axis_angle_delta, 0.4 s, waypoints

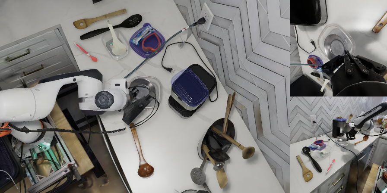R 489 -157 73, 38 11 -92, -90 -15 -40, 3. Camera 322 -525 1366, 16 25 -95, 84 -54 0

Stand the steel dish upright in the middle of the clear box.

position: 1.0 -0.6 -1.0; rotation: -0.53 -0.80 -0.27 3.4; gripper: 0.0
